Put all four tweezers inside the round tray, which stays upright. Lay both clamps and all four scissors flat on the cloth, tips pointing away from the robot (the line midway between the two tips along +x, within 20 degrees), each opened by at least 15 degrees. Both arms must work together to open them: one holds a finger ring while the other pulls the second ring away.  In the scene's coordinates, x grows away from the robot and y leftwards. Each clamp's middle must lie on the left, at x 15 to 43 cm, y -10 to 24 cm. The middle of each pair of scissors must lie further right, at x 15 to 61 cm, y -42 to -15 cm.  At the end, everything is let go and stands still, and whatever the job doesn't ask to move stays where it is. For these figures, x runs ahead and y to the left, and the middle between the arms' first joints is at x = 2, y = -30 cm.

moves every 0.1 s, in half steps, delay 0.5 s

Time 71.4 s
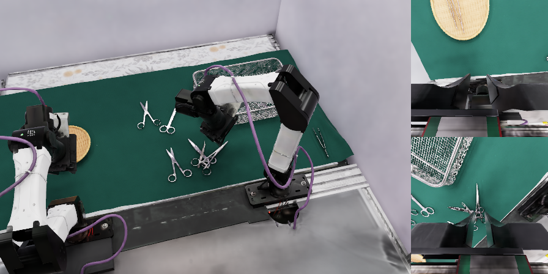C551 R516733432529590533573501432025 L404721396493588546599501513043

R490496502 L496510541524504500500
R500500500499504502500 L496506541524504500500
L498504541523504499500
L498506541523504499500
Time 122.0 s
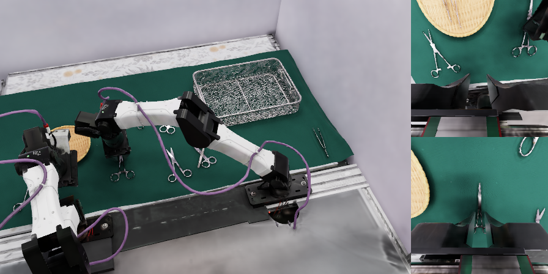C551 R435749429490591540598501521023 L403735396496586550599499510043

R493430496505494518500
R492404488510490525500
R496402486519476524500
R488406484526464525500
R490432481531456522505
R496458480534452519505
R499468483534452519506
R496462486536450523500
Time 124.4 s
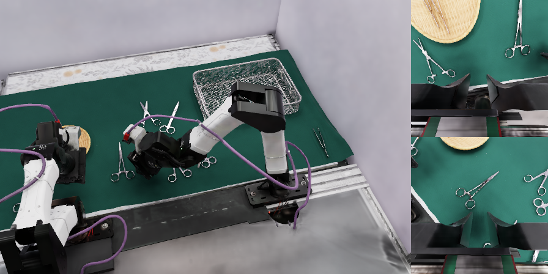C551 R451742416425556537544500590037 L409737400501588547600498502043

R480464483503486524500 L528506522510480501500
R486476482501488520500 L536504516511486502500
R490486484501490514500 L535506512507486501500
R490492484499490513500 L523506513507484501500
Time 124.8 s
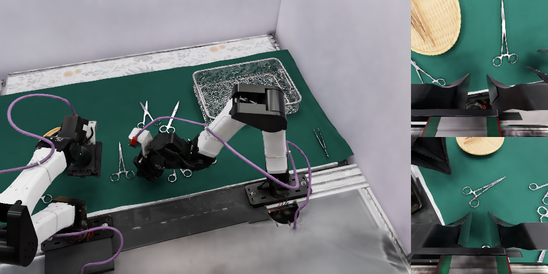C551 R452742414416548527532501595041 L419740406502589546600498501043

R491496486499492510500 L515502513507484501500
R492498488501492508500 L511500515510486501500
R492496488499492507500 L511498512510488501500
R492494488499492507500 L511498512507490501500
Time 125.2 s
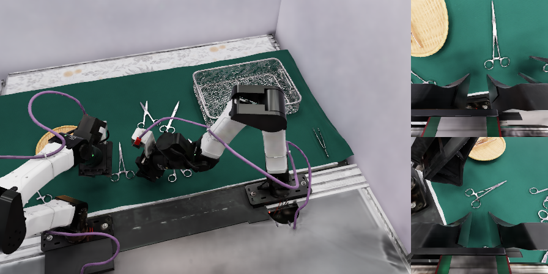C551 R451740413413542525528502596041 L425741408500588547600498503043

R492494488500492506500 L511500509506492502500
R492494488500492506500 L511500509506492502500
R492496488499492504500 L508498512507492501500
R495500490500494503500 L504494514507492501500
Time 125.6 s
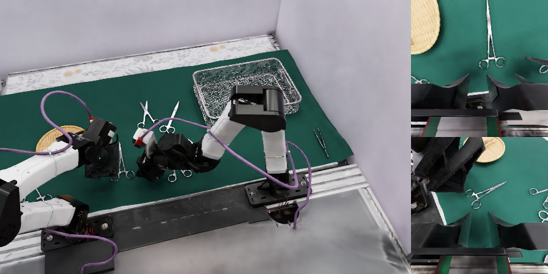C551 R451740413412540525528502596041 L429742407499588547600498506043

R497500492 L497494516507492501500
R498500496 L497494516507492501500
L497494516509494502500
L497494516509494502500
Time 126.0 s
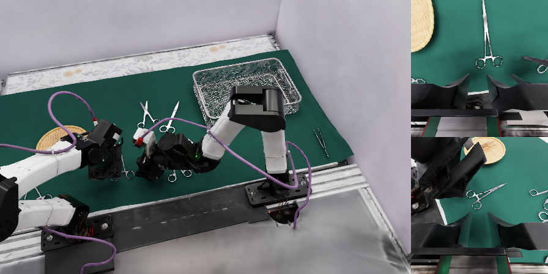C551 R451740413411538524527503596041 L431743406498589547600499506043

L498494514507496501500
L499496510
L500496506
hold
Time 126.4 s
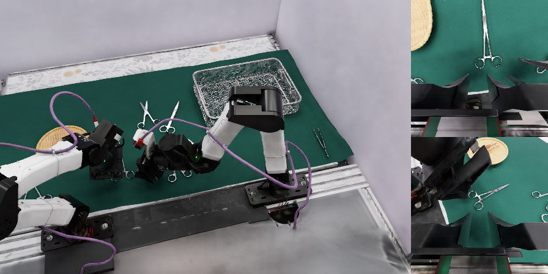C551 R450740412410537522525503597041 L432743406498588547600498508043

hold
hold
hold
R480508504 L502506513
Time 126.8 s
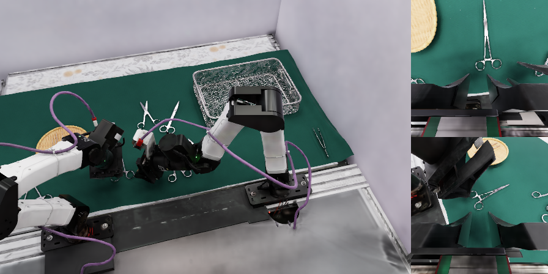C551 R450740412410537522525503597041 L431743408496587549600499509043

R465512507500502500500 L504514522500504500500
R462512507 L504514522
R459506507 L504518520501506498500
R465500507499504507500 L504518514501508498500
R465502507499504507500 L503522508500508497500
R468502506499504507500 L502528501497508500500
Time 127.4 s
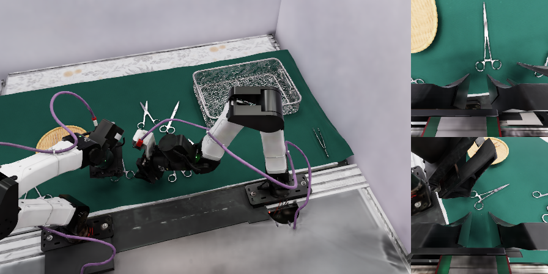C551 R450741412410538522525503597041 L431743408496587549600499510043

R471494506501504508500 L500528494494508500500
R475490507499504510500 L498532487493506502500
R482496505501504508500 L495536485493506502500
R486500507500504506500 L493536483493506502500
